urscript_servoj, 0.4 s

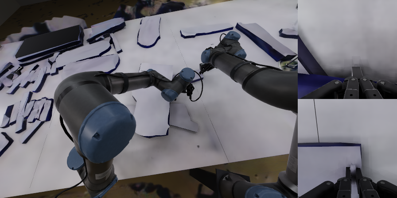R joints -74 -139 -65 -66 108 -3, 759 -227 33, -9 29 -95, 29 -91 -30, 10. L joints -122 -122 -96 -50 103 52, 504 -11 24, 13 18 -97, -99 -8 -15, 0. Camera 77 4 747, 45 19 -87, 21 -97 -10
servoj([-1.2960, -2.4202, -1.1399, -1.1596, 1.8780, -0.0500]) # right
rq_move(227) # right
servoj([-2.1238, -2.1373, -1.6816, -0.8717, 1.7974, 0.9152]) # left
rq_move(254) # left

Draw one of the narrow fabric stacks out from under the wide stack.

servoj([-1.3367, -2.4331, -1.1160, -1.1801, 1.8779, -0.0817]) # right
rq_move(255) # right
rq_move(255) # left
